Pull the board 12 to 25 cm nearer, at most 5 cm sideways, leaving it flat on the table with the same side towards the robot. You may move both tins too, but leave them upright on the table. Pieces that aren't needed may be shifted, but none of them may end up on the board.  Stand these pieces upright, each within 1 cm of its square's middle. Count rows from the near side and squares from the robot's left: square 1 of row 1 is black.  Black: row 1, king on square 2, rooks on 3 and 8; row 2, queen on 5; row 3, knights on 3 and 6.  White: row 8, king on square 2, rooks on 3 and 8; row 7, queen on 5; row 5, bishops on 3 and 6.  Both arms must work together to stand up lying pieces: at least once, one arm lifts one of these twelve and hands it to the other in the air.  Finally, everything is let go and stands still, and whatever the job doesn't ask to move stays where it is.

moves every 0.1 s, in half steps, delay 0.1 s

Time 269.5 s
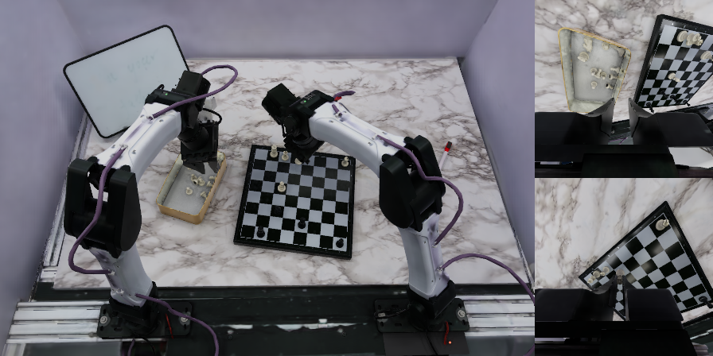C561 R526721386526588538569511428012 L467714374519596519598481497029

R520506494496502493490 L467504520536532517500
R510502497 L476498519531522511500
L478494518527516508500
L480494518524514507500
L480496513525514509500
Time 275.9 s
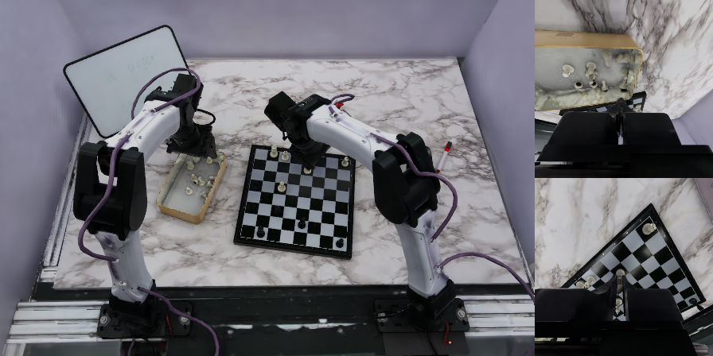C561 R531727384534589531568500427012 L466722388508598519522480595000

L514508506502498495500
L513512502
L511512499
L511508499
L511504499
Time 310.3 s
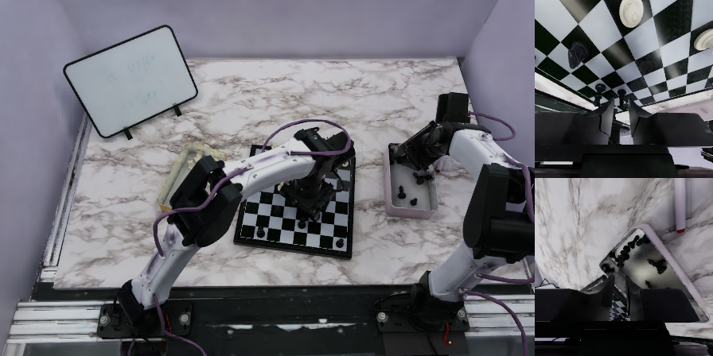C561 R589726388495589546559540430024 L532730351501600500561499579030

R492522518494498501500 L500450500509500491500
R494512519 L500434500510500488500
R499502519500500500500 L498422501510500485500
R500494521 L497420499510500485500
R500492521502500499500 L496430497510500488500
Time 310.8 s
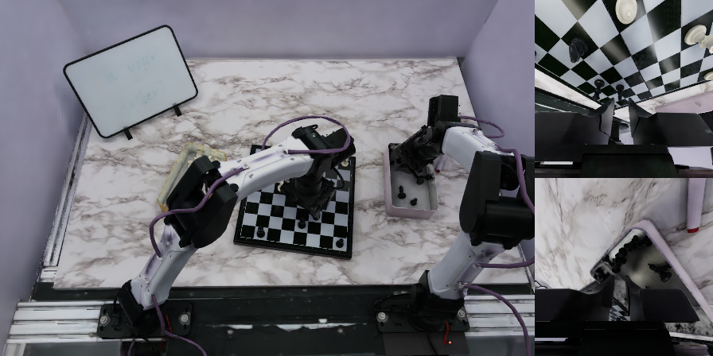C561 R587732389494591540560536428024 L533724352506600504561494579030

R499498519 L493450495507500492500
R498502517498500501500 L493466495504500495500
R499504514 L492472493
R499504514498500501500 L490474494
R498506513 L490474494
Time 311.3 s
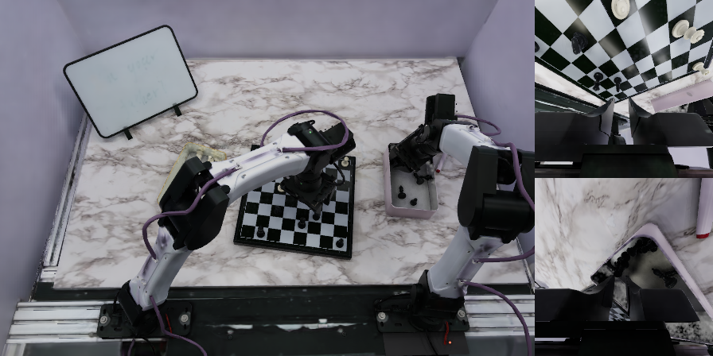C561 R587734390493592539560535428024 L533721352508600505561491579030

R499508512497500499500 L490474494
R498504510 L490476494
R500502509 L493484495
R502502504 L494498497
L495510496
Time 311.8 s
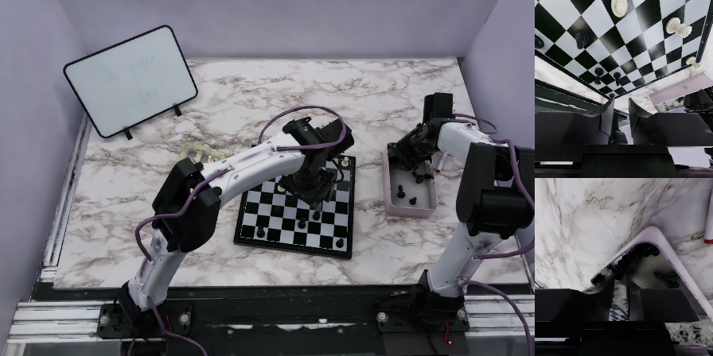C561 R586735391492592539560536429024 L532716352511599507561488578030

R503502501497502499476 L495512496
R503502501497502499476 L498508496
R503500501497502499484 L499506498
R504502498497502499484 L499506498
R503502496497502499484 L502506499
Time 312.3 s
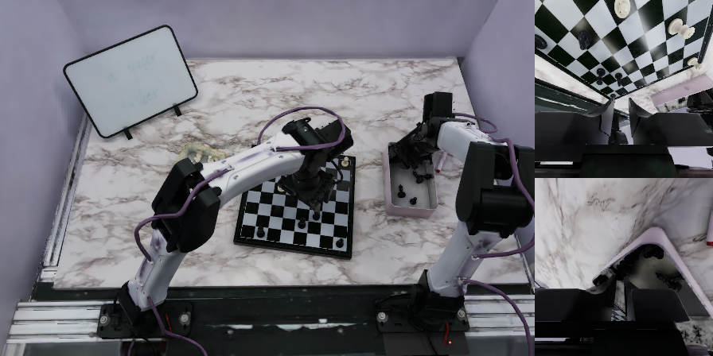C561 R586735392492592539561536429016 L532717351510599507561489579030

R502502495 L502506499
R502502495 L502506499
R502502495 L502506499
R502500495 L502506499
R502502495 L502506499
R502500495 L502504499
R502502495 L500504500
R502500495 L501504502
R502502495 L501504502
R503500496 L501504502
R503502496 L501504502
R503500496
hold
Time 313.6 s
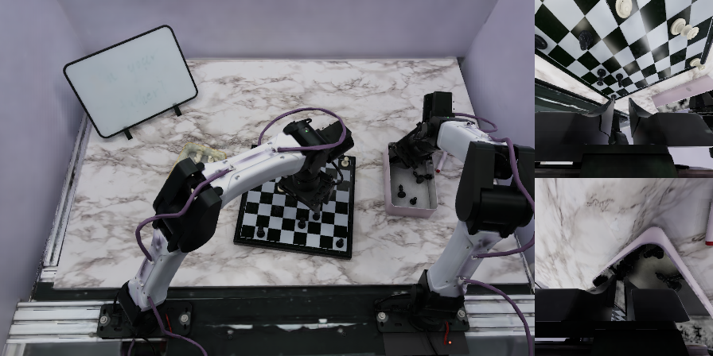C561 R586735392493592539560535428016 L532718351509599506561490578030

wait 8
R502480499504500500490 L489490506500514496500
R503460501511500499490 L480484509498530492500
R509432500519502497490 L471478513498542488500
R514404504528504497490 L465474514497548486500
R513408511530502497490 L469474510498540488500
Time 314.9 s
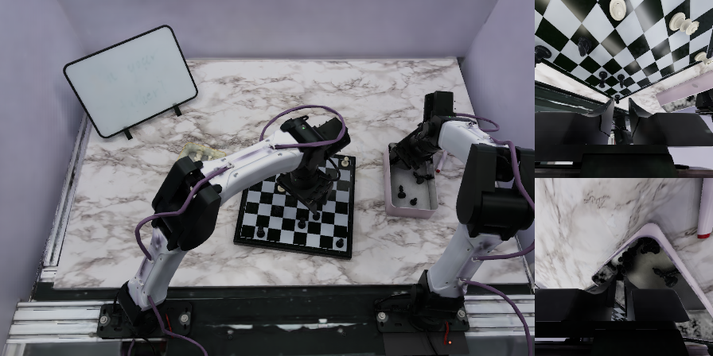C561 R587732390494592538560534428016 L530718352511599503570490571030

R516404512535502497490 L470468503500544487500
R514410509535502497490 L470464498500548484500
R509432504529500498490 L474464498500540484500
R479444500533488494490 L472458499501542481500
R453462493536478487490 L466454504503544480500
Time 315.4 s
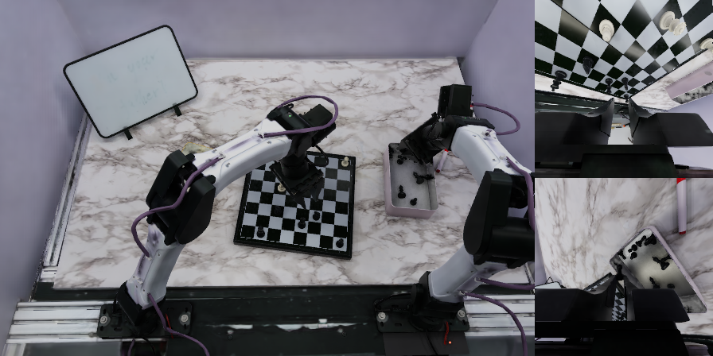C561 R589718390497586552560543432016 L525717354517599497584487553030

R427476487541468483490 L462452505506550477500
R410468493548460479490 L460450505507554476500
R411458507555458480490 L459448504508556473500
R414454512557460479490 L460450501508558473500
R415454511557462479490 L461452498510558472500
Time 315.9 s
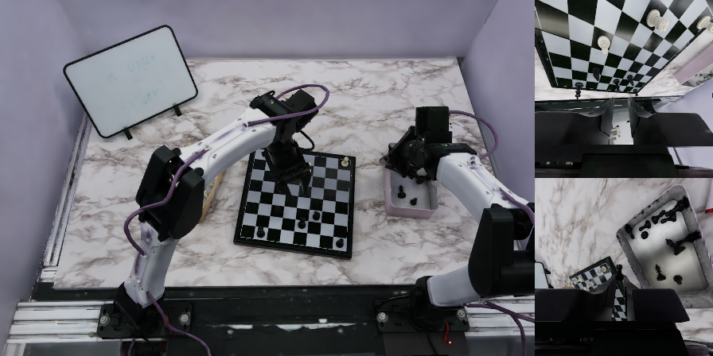C561 R575718380494579560576543451016 L519713357525597492593478529030

R413454510558462481490 L462452500514558470500
R412454508558462481490 L463448499515558469500
R412452508559462482490 L463448499517556468500
R411450507559462482490 L463450499519556467500
R410450505558462485490 L463452499521554466500
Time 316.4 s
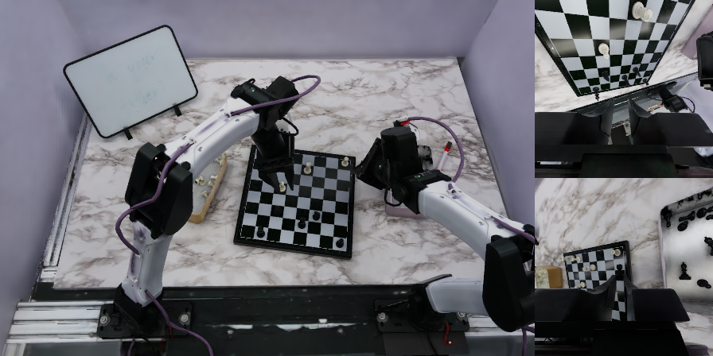C561 R558718375486568572591538482017 L512708360535593488594465498030

R409446503558464485490 L463454499521554466500
R407446504557464488490 L465454498522552465500
R405444501557464488490 L466454500525552466500
R404444499556464491490 L468456499527552465500
R403448497555464489490 L468454499529550464500
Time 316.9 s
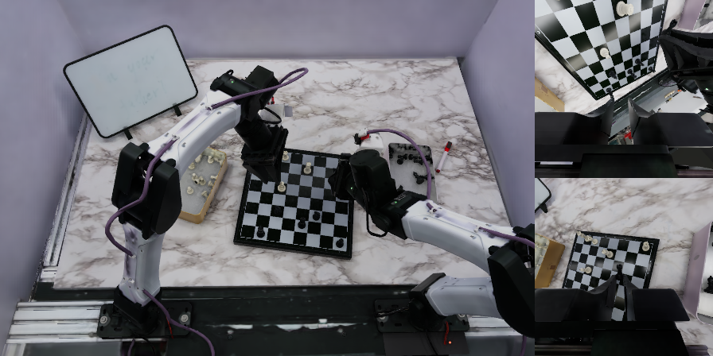C561 R540717369473552581596523517017 L505704362546588486581453466030

R404452494553464490490 L468456499530550463500
R404456490551464489490 L468454499530550463500
R403454488550464492490 L470454500532548463500
R428452497542474498490 L482462496525536471500
R434454499538476500490 L493474490520530474500
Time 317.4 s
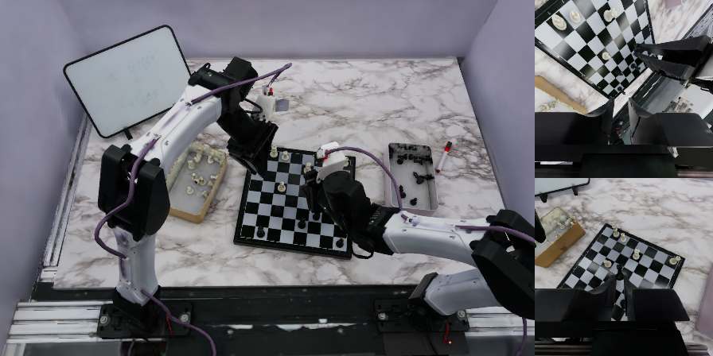C561 R525716364460542581591506542017 L499700365554583486564449442030

R440454498538478503490 L504482486517524477500
R434456492535476502490 L507488487514522479500
R444458493528480506490 L510484493512516480500
R452456499527484508490 L518484495513512482500
R455454501525486509490 L521490493509508484500
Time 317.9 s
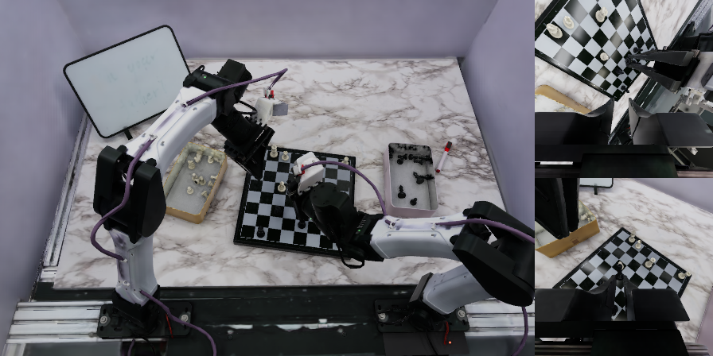C561 R516715361452536580584492554017 L498701364557580484553449432030

R452456499524486510490 L523496492508506485500
R453456498522486511490 L523494492508504485500
R455450501521488514490 L527490490508504485500
R456448503522488516490 L527490490506504486500
R454446504522488516490 L527486490506502486500
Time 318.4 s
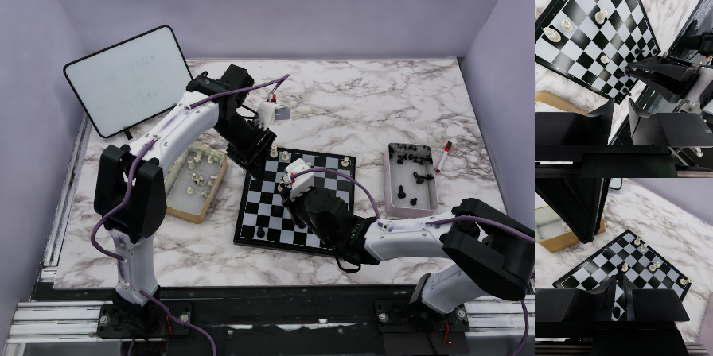C561 R513717359449534579580485559017 L499705364558580484552449431030

R454446502520488516490 L525486491506500486500
R457446505518490517490 L520486491504500486500
R463444506517492518490 L518480491505500488500
R464442510516494521490 L514474492507502487500
R466442509514494522490 L514474492505502488500
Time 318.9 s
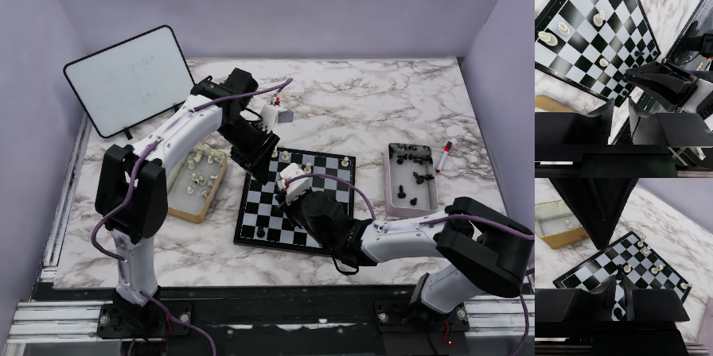C561 R511717359447534578577481561017 L501706363558580485552449431030

R466442509514494522490 L511476492505502488500
R466442509514494522490 L511476492505502488500
R468446508512494523490 L511476492505502488500
R473456505510494519490 L511482494502500492500
R481470503508496514490 L506492499
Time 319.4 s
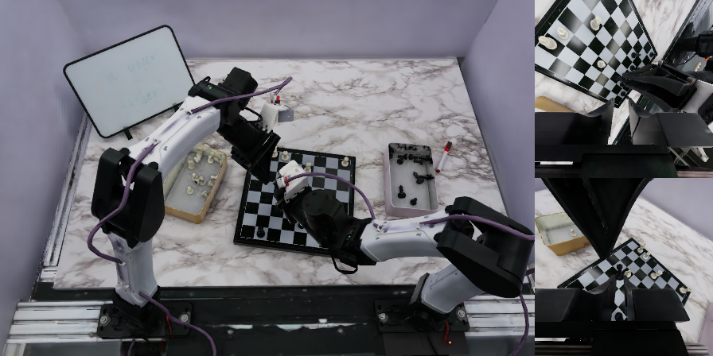C561 R509713360445528578577482561017 L502704363561578486549449429030

R488480499505498509490
R493490499 L499508498
R497496499 L497508499
L497506499
R503504501 L498504501
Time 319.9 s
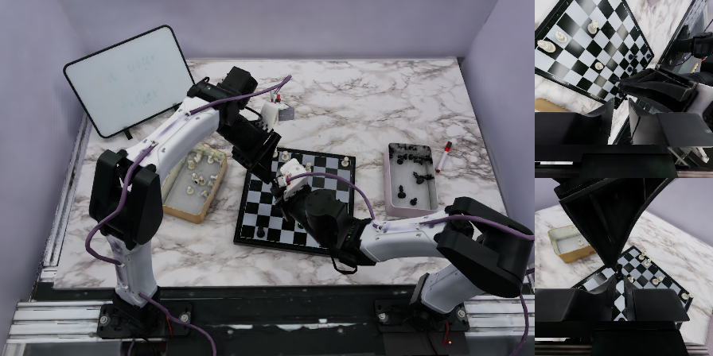C561 R507709360442522578577485562017 L502703362563577487548448429030

R503504501 L498504501
R503504501 L498504501
R503504501 L498504501
R503504501 L498504501
R503504501 L498504501
R503504501 L498504501
R503504501 L498504501
R503504501
R502504499
R502504499
R502504499
R503504501
R503504501 L502500504500500500500
L503498505
L504496507502502499500
L505494509
L511494508
L515496508
L520500508504504498500
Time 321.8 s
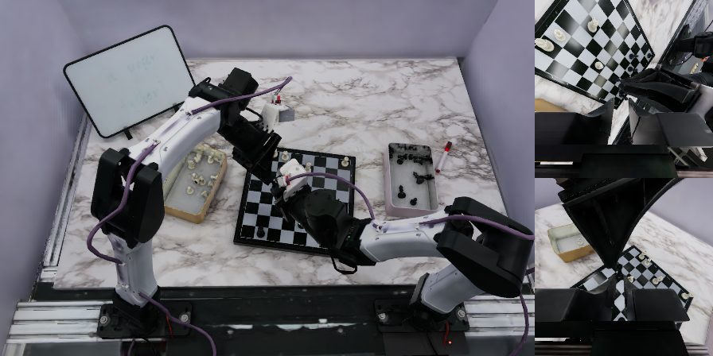C561 R507710360442523578577484562017 L502704362562577485549448430030

L523502506502506499500
L524504507502506499500
L520500508504504498500
L517498507504504498500
L519496506504504498500
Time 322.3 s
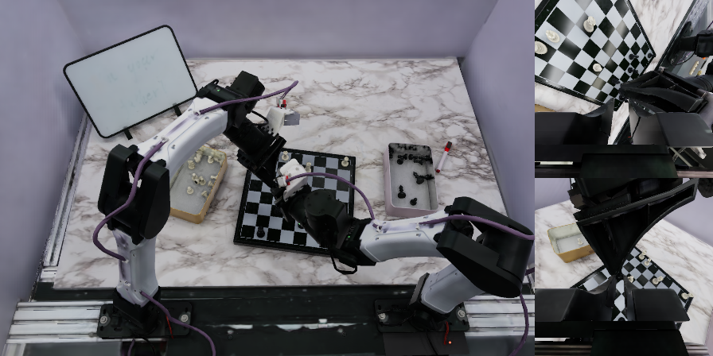C561 R507710360442523578577484562017 L504707362561578482548447430030

L519498506
L517496507
L513492507505504497500
L513490507505502497500
R498496501 L513490507505502497500
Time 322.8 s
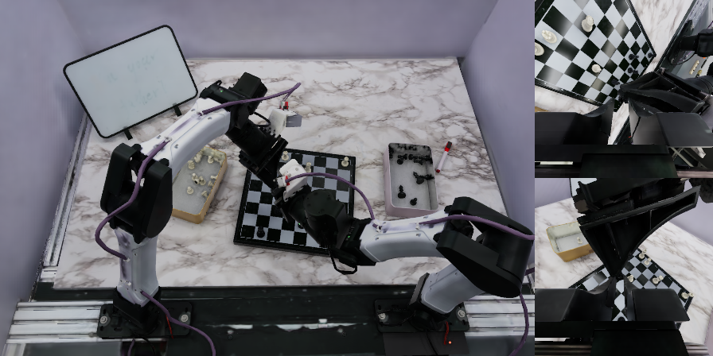C561 R507710360442524578577484562017 L505708362560578481548446430030

R498496501 L511490508
L508494507
R498496501 L503498505
R498496501
R498496501
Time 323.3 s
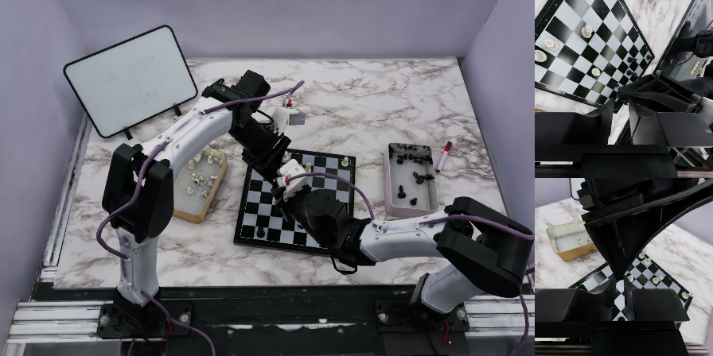C561 R507710360442524578577484562017 L507706362561577482546447429030

hold
hold
hold
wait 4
L497500499498500501470
L497500499498500501470
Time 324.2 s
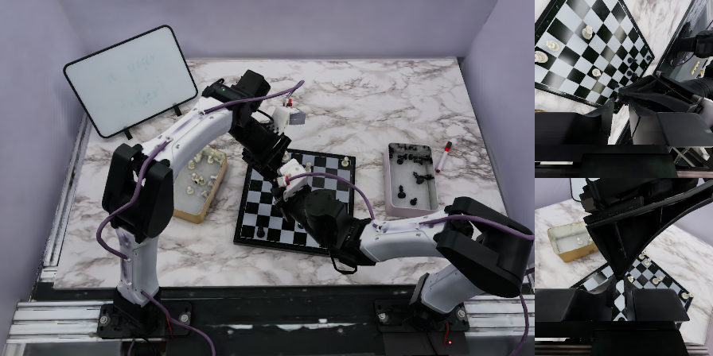C561 R507710360442523578577484562017 L507706363561577483546448428024

L497500499498500501481
L502498495496502497491
L502498495496502497491
L502498495496502497491
L502498495
L502498495
L502498495
L502496495
L502496495
L503496496
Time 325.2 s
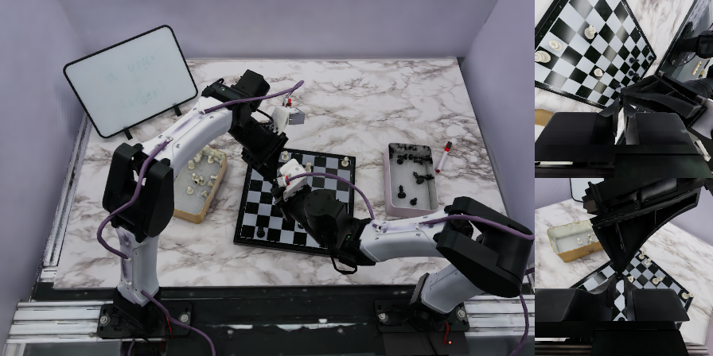C561 R507710360442523578577484562016 L507707363561578483546448428010

L503496496
L503496496
L503496496
L503496496
L503496496
L503496496
L503496496
L503496496
L503496496
L501496497
L501496497
L501496497
L501498497
L501496497
L501496497
L501498497
L501498497
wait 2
R500500500500500500514
R500500500500500500511
R500500500500500500510
L497504511507496505491
R502504499 L492510523511494508491
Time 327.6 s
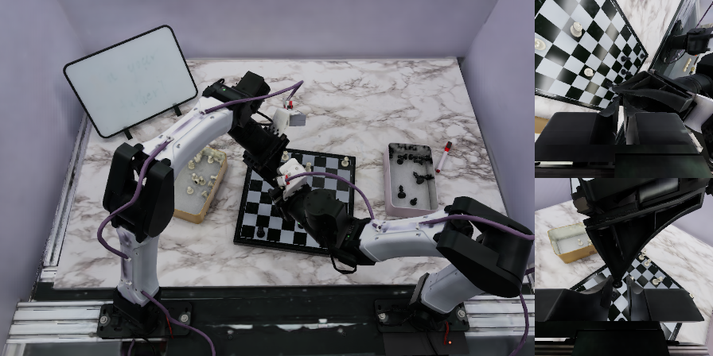C561 R506709360442523578577485562027 L508705360563574477542442430010

R502504499 L490510524512494510491
R502504499 L490510524512496510491
R502504499 L491510521512496510491
R502504499 L492508518510498506491
R502504499 L494504514507498505491
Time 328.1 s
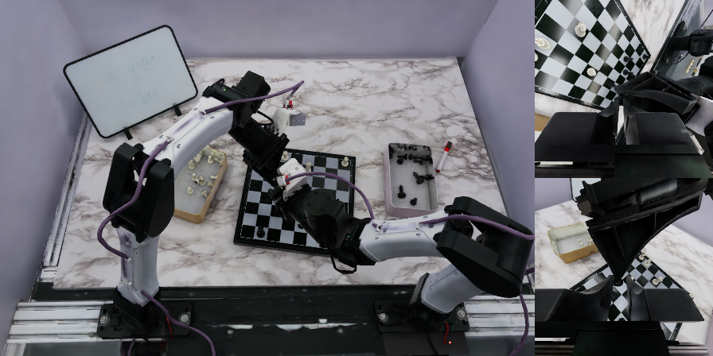C561 R506709360442523578577485562027 L508706361562576480545445430010

R502504499 L496502509
R513498482 L497500504
R525494466
R542490455496500497500
R557490445494502497500
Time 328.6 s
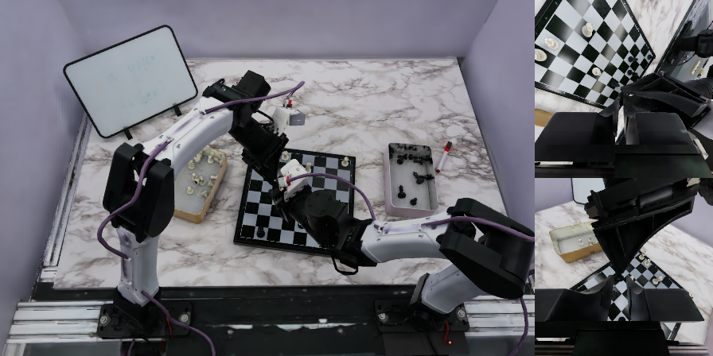C561 R508707357441521578577485562027 L507707362560578482547448429010

R572500462480506488500
R587518476467510481500
R599536490455514472500
R602542496446514467500
R596538494444512467500
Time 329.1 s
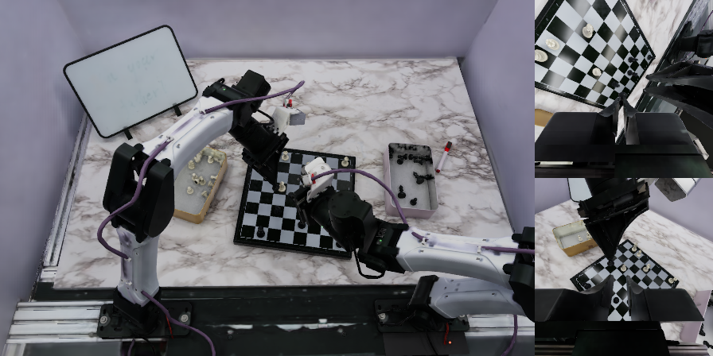C561 R519702355446530579580489559027 L507707363560578482546448429010

R595538488440508468500
R599542481438508469500 L501506486509506504491
R599542477437506470500 L501512472517512511491
R596536472437506470500 L500518457528520519491
R595530470438506472500 L497526443536524526491
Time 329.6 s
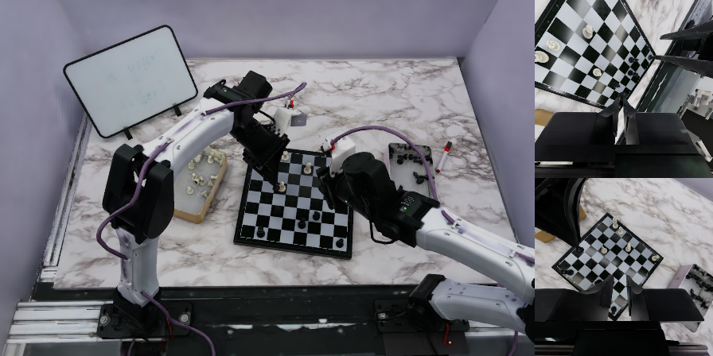C561 R538703359461560570585494552027 L508707360558580484545453425010

R594530468438504472500 L492532443540526529491
R596532467436504473500 L487536450544524531491
R597530464436504473500 L485540458544524531491
R593524462437502475500 L485540463545522533491
R564520459451498481500 L484534479534516525491
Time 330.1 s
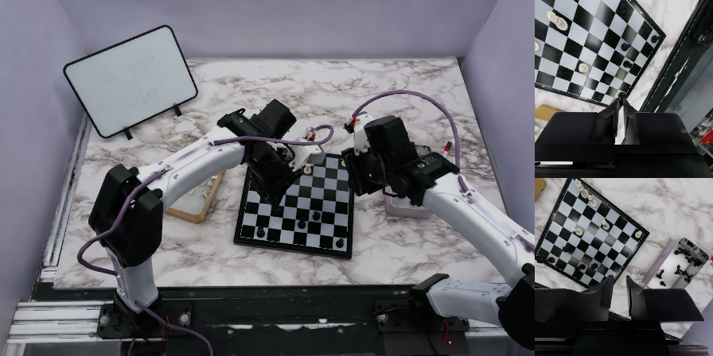C561 R554704361475581554589498545027 L509710348544590493537475410010

R537518455466494487500 L485534481533514523491
R514514454476492493500 L485536481533514523491
R507508462484492495500 L484532483526512520491
R506504472487494498500 L489534483522510516491
R503502476490496498500 L491536496516506509491
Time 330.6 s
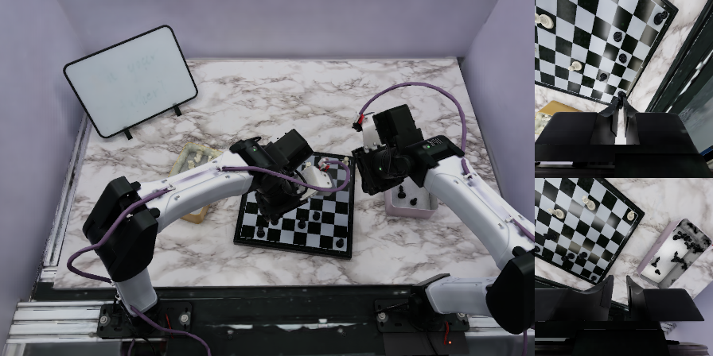C561 R560706359481589542590498544027 L509714342533594504527495404010

R503502480490496498500 L489542497514504509491
R502500487495498498500 L491540496511504508491
R501500493 L495534496507504505491
L495532496507504505491
L494534497505504504491
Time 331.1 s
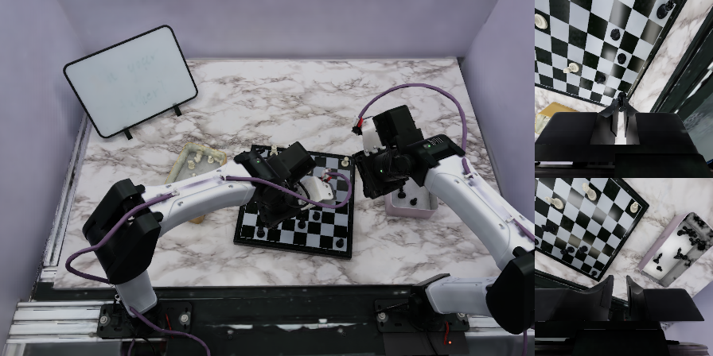C561 R561706356481591538589499546027 L509718341531595508526499403010

L493538495504504507491
L492536493503504505491
L493532495503504505491
L490530494502502508491
L490526494502502508491
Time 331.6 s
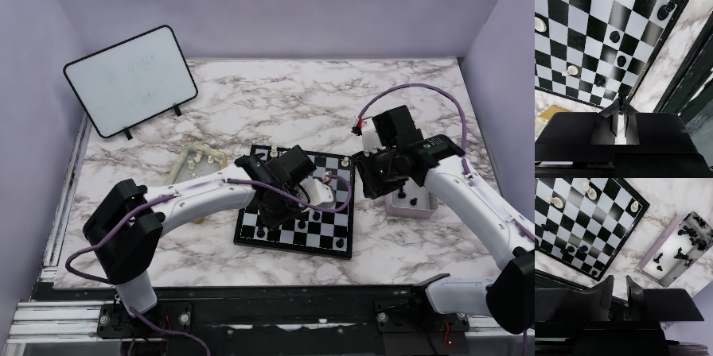C561 R561707356481591537589500546027 L509720341532594509525500403010

L490526494502502508491
L488526495502502508491
L488524495501502506491
L492518498
L497510499
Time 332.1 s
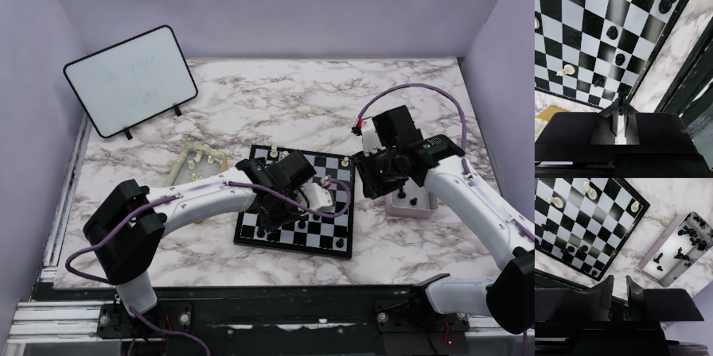C561 R561707356481591537589500546027 L508723340530595509524502403010

L500506500
L500504500
L499506498
L497504499
L497504499
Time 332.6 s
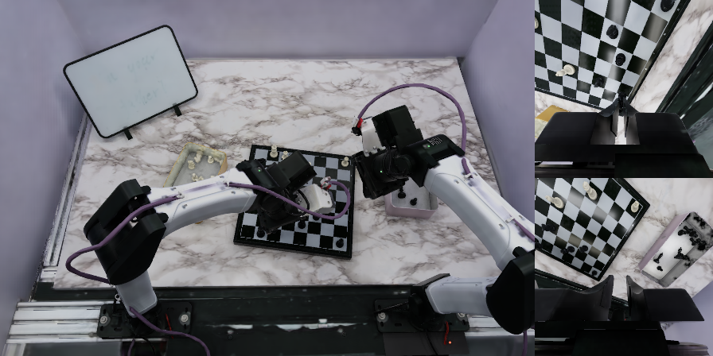C561 R561707356481591538589499546027 L508723341530595510524502403010

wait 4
L501504497498500501491
L504508495497500504491
L508514494496502505491
L510514493496502505491
L512510493
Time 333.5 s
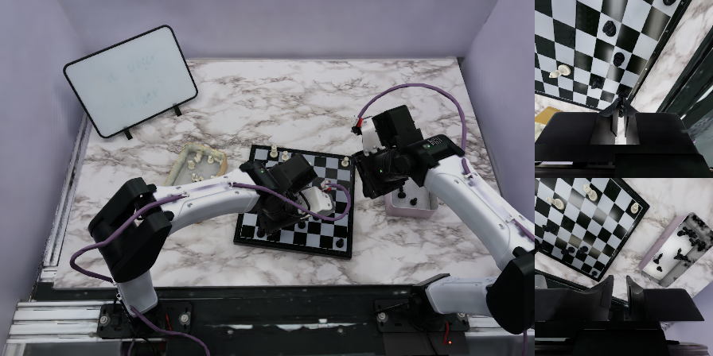C561 R560706356481590538589499546027 L508726340527596507523501403010

L513504495498502501491
L512502498498502501491
L509506500
L510506502498500501491
L510508502499500503491
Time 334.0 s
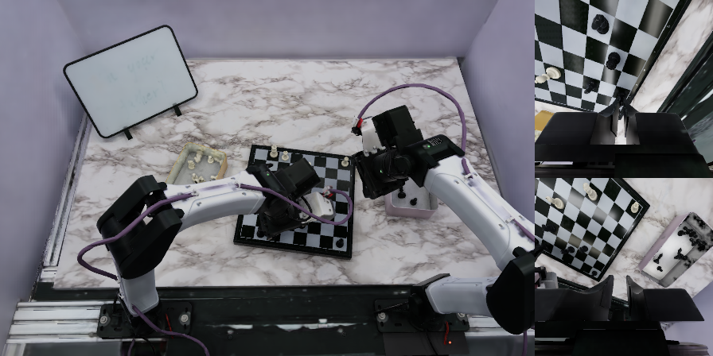C561 R561707356481591538589499546027 L508729339525597506522500403010

L510508502
L510508502
L507508501
L508508502
L508508502
L508508502
L508508502
L508508502
L508508502498500501514
L508508502498500501513
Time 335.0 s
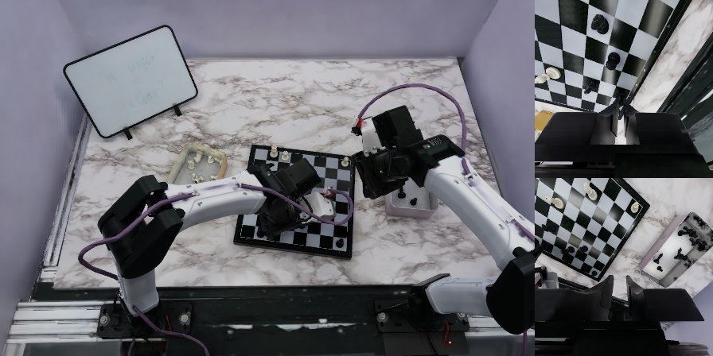C561 R561707356481591538589499546027 L508729339524597505522500402010

L508506502498500501512
L510498502
L511488503
L512486505
L511486503
L511486503
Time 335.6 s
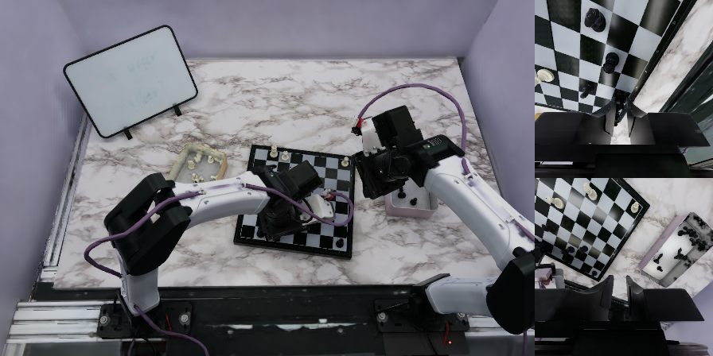C561 R561707356481591538589499546027 L508731339522597504522499402022

L507490501
L504492500
L499496498
L499496498
L499478498503500494500
L500458500506500490500
L491426505511494483500
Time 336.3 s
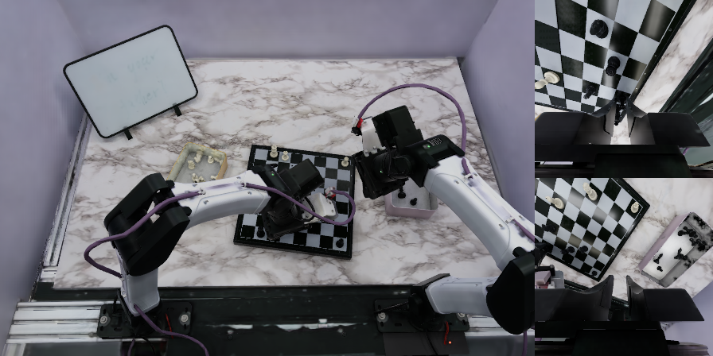C561 R561707356481591538589499546027 L509730339524597505522500402022

L481402510515490476500
L456412523511478483500
L432436534504466491500
L421474535496464502500
L413494537492460506506
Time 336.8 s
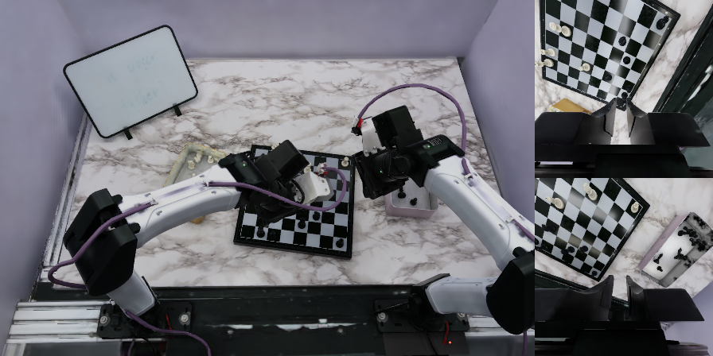C561 R561707356481591538589499546027 L505711345537591518533505406022

L413494537492458506506
L422490532496462505505
L418490537497458504500
L417492540496456502500
L427498534497462504500
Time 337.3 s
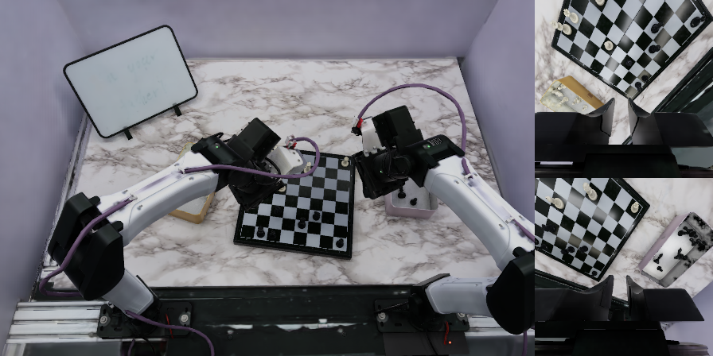C561 R561707356481591538589499546027 L495708351533591523551503414028

L419506539497458504500
L419508539497458504500
L428510531496462502500
L419518536496458502500
L418524537496458502500
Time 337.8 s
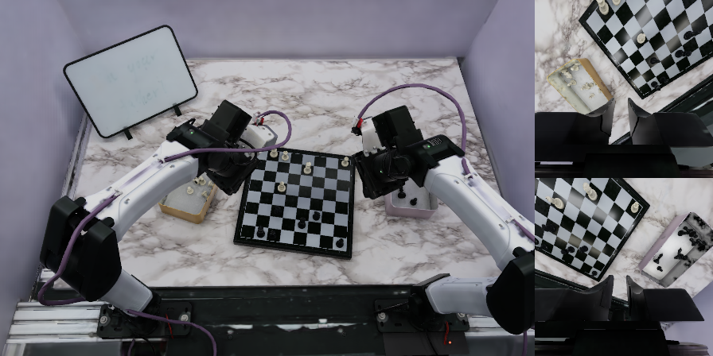C561 R561707356481591538589499546027 L481707361528591530572501431028

L427526530496464502500
L426534535498460501500
L433538536498462501500
L433542536498462501500
L449536527499472503500
